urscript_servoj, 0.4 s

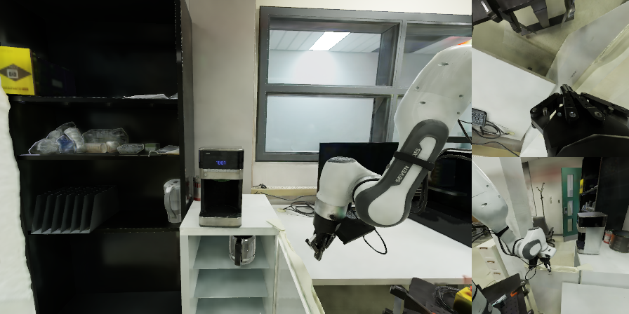R joints 28 -4 -23 -161 -23 165 40, 406 55 29, 15 -5 -99, 21 98 -2, 0. Camera 150 648 443, 75 -65 -14, -66 -76 1
servoj([0.4879, -0.0611, -0.4010, -2.8065, -0.3972, 2.8883, 0.6963])
rq_move(254)

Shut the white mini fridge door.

servoj([0.4907, 0.1789, -0.3313, -2.7455, -0.1240, 3.0693, 0.5470])
rq_move(255)
